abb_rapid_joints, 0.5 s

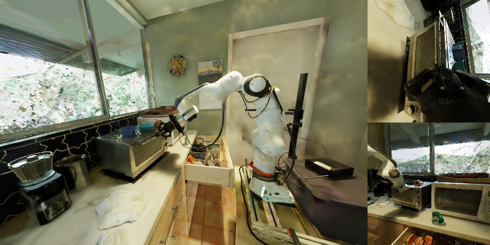R joints 6 1 -2 -122 93 153 1, 684 90 237, 71 51 -48, 57 -3 82, 18. Camera 206 763 503, 36 -91 -22, -93 -36 -5
MoveAbsJ [5.8,0.5,-2.0,-122.3,92.5,153.1,1.0], vmax, fine, tool0;
g_MoveTo 18.3;

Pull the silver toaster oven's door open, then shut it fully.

MoveAbsJ [5.7,1.0,-1.7,-121.7,91.5,153.8,1.6], vmax, fine, tool0;
g_MoveTo 58.3;
